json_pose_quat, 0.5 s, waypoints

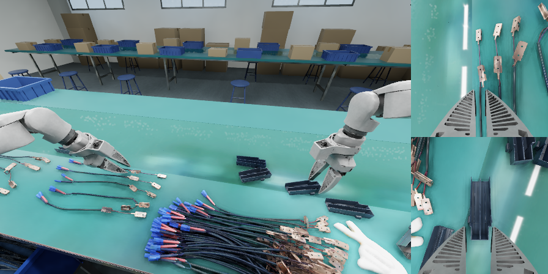R 298 -411 32, -1 6 -100, 100 10 -1, 54. L 387 373 33, 29 -37 -88, -90 21 -38, 21. Base. Camera -115 23 564, 81 0 -59, 0 -100 -1
{"right": {"position": [0.298, -0.411, 0.032], "rotation": [0.026, -0.672, -0.740, -0.020], "gripper": 0.054}, "left": {"position": [0.387, 0.373, 0.033], "rotation": [0.006, -0.583, 0.776, -0.240], "gripper": 0.021}, "base": [0.000, 0.000, 0.000]}

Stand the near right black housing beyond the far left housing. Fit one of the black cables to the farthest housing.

{"right": {"position": [0.299, -0.411, 0.027]}, "left": {"position": [0.390, 0.372, 0.028], "rotation": [0.008, -0.583, 0.776, -0.240]}, "base": [0.000, 0.000, 0.001]}
